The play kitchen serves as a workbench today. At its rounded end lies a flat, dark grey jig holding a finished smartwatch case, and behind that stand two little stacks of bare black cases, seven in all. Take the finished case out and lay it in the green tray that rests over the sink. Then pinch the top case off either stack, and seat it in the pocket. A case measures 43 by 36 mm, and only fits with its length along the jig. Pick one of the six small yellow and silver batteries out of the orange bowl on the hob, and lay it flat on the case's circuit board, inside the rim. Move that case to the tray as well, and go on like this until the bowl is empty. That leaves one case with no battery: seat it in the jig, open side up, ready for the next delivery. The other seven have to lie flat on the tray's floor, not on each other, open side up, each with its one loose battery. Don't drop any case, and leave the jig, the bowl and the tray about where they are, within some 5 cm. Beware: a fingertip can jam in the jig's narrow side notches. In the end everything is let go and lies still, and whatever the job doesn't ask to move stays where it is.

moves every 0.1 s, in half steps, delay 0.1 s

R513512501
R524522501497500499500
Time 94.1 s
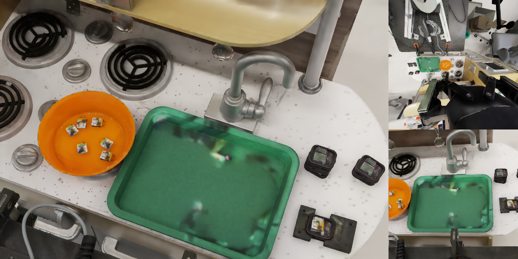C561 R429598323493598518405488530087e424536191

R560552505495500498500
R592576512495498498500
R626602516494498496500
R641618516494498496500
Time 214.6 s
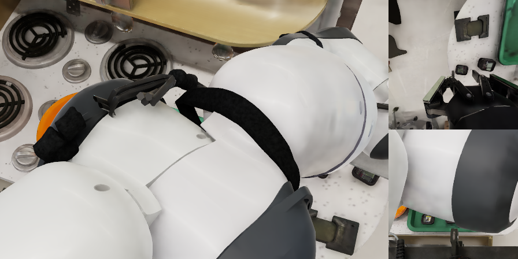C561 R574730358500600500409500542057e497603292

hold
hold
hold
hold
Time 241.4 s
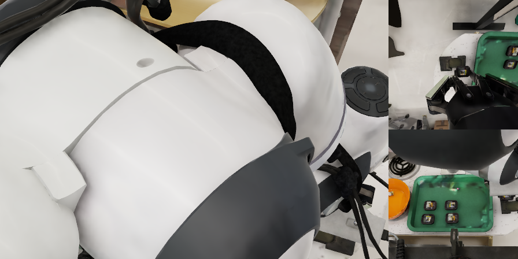C561 R542724346502600502406501533042e489573291

R375492587495508504490
R406520557495508504490
R440544534495506504490
R477552507497506503490
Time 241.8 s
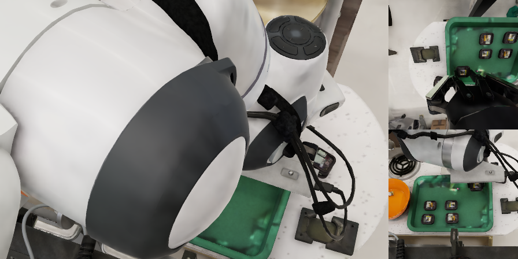C561 R527726357501600501406500534042e482574297

R500552496
R513538495
R513526499
R510514505
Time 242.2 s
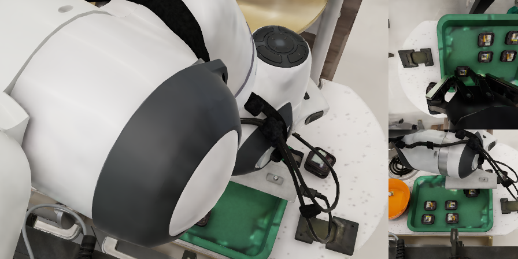C561 R526733356500600499406501535042e482578299

R507510506
R506508504
R506508504
R505506502
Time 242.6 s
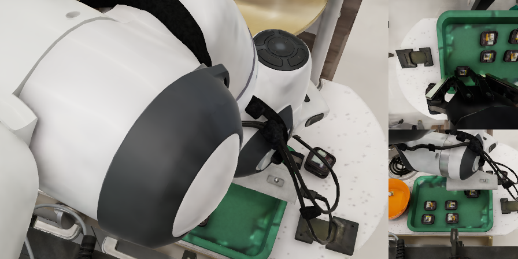C561 R527734356500600499406501535042e482580300

R505502502
R505502502
R505502502
R505502502
R505502502
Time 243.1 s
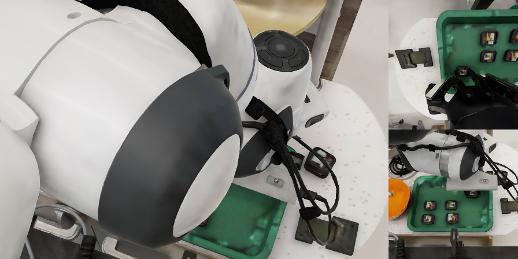C561 R527734356500600499407500536042e482580300

R505502502
R505502502
R503502501
hold
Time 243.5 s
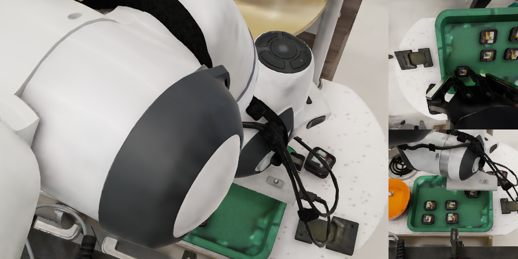C561 R527734357500600500407500538042e482580300

hold
hold
hold
hold
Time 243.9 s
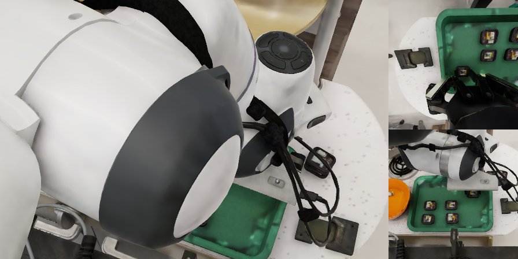C561 R527734357500600500407500537042e482580300

R500502500500500500515
R499500498500500500515
R496494495500500500515
R491486488500500500508
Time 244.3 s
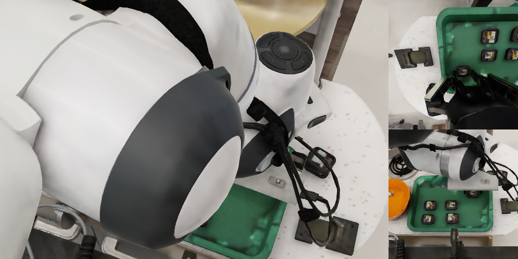C561 R528735357500600500407500537058e482580300

R488474490
R487462488
R491450488
R495438487
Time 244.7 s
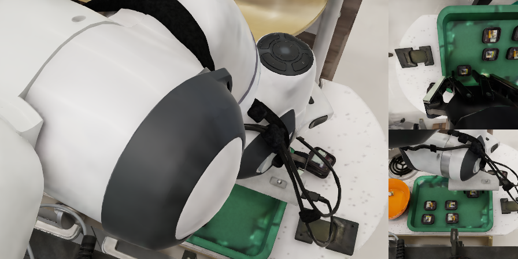C561 R528734357501600501407500537058e483580300

R528428494496512501500
R558422499495522504500
R593428507495536504500
R616436518496546506500
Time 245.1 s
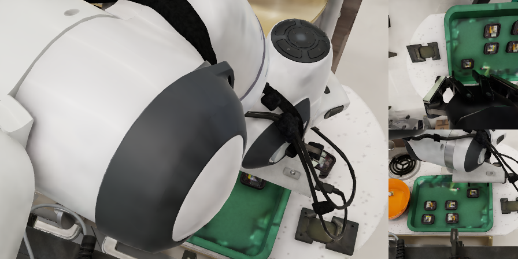C561 R537726359502600502410501543057e484578298

R611462522496540506500
R597488525495534504500
R561516519495522504500
R532534516495514504500
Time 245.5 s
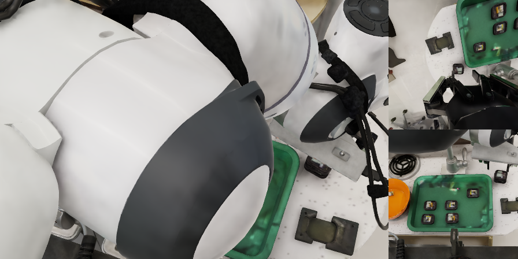C561 R555720362501600502417500556057e487582297

R508532510495510504500
R496520506495508504500
R493506503495508504500
R492496501495508504500
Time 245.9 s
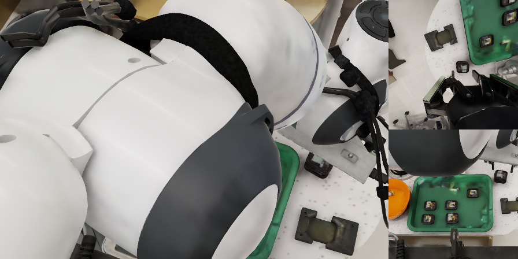C561 R557726363501600502418500557057e489588297

R491492499495506504500
R490492497495506504500
R490492495495506504500
R488494496495506504500
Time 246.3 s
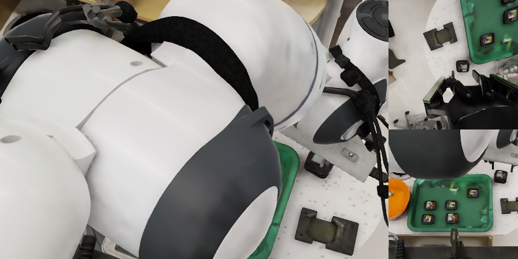C561 R557726363501600502418500557057e489589297

R488492496495506504500
R490492497494506502500
R493492498
R495494498
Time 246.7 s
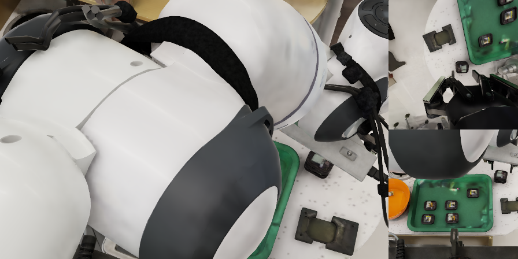C561 R556726363500600501420499560057e489589297

R497494497
R500496494
R502496493
R502496493
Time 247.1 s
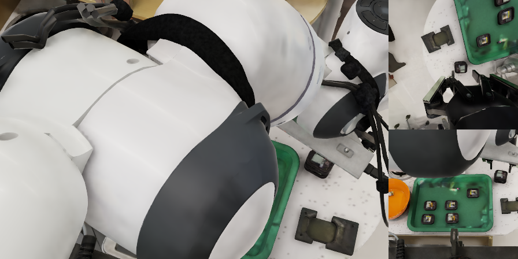C561 R555725363500600500420500560057e489589298

R500496496
R499496496
R499496496
R497498497
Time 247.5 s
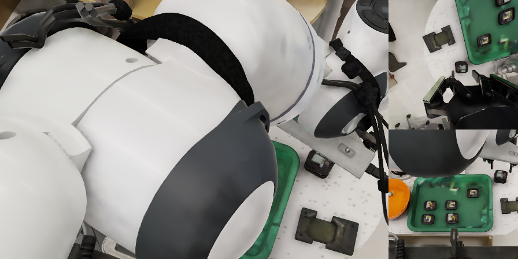C561 R556725363500600499420500560057e489589298

R497500497
R497500497
R497500497
hold
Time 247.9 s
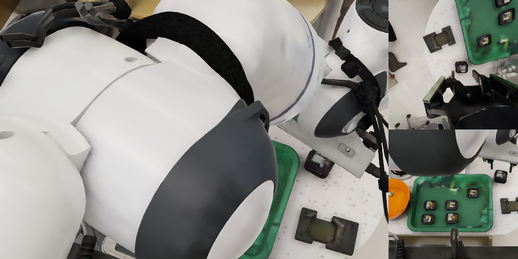C561 R556725363500600499420501560057e488588298

hold
hold
hold
hold
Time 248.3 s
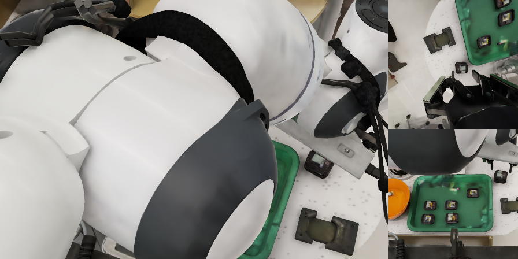C561 R555725363500600499420501560057e488588298

hold
R504514505
R507526508502502499500
R507532506
R505538507
R505538507
R507534508
R509526512
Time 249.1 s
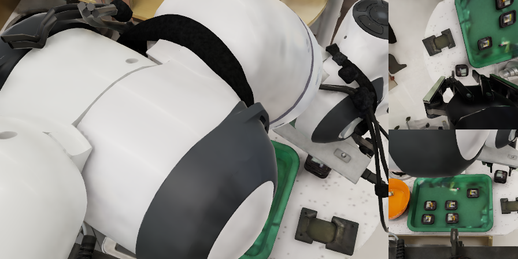C561 R554728361499600498420501560057e489589298

R510520515
R510518515
R512516515
R512516515
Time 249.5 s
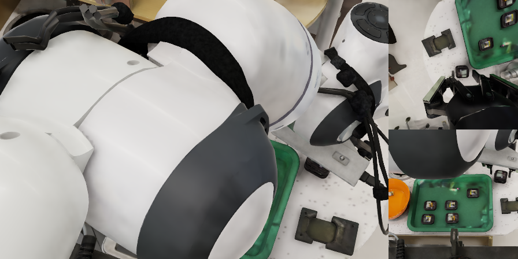C561 R554729361500600498420501560057e489590298

R510516515
R507512512
R505508509
R502504506
